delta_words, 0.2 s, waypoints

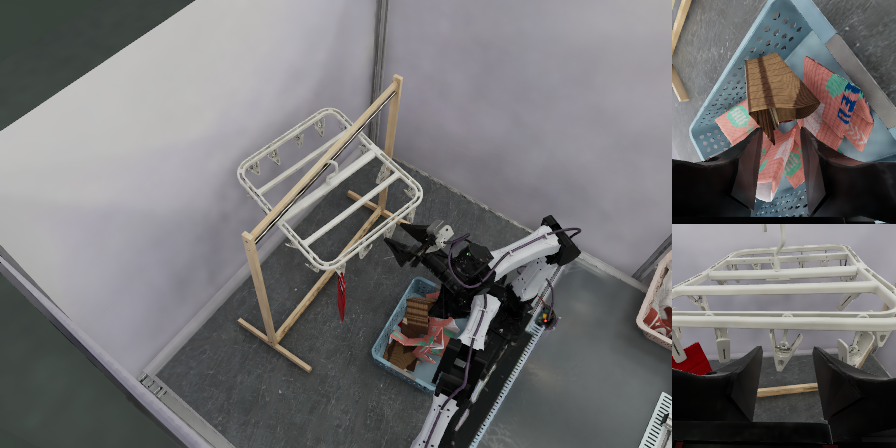R 147 1128 739, -71 -23 67, 69 -4 72, 54. L 289 1466 691, -60 69 41, 80 53 29, 39. Camera 1563, 0 83 56, 100 0 0

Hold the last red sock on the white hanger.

R right 2 down 2 away 2 cw 1 tipright 1 open 1 L left 3 up 4 near 1 tipleft 1 open 1
